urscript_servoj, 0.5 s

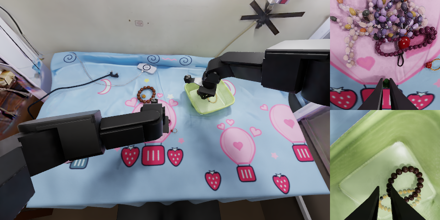R joints -65 20 105 -49 -61 32 49, 617 -160 29, 1 0 -100, 96 -29 1, 17. L joints 37 -18 -82 95 61 77 -69, 431 62 30, -2 1 -100, 3 -100 -1, 10. Torso joints 60. Base. Camera 220 25 599, 49 0 -87, 0 -100 0
servoj([-1.1321, 0.3466, 1.8337, -0.8593, -1.0710, 0.5563, 0.8637]) # right
rq_move(211) # right
servoj([0.6469, -0.3099, -1.4393, 1.6545, 1.0661, 1.3395, -1.2022]) # left
rq_move(229) # left
set_torso([0.060])
set_base([0.000, 0.000, 0.0000])

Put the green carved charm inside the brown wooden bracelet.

rq_move(209) # right
servoj([0.7547, -0.3099, -1.4190, 1.6251, 1.1134, 1.2498, -1.2557]) # left
rq_move(255) # left
set_base([0.000, 0.000, -0.0002])
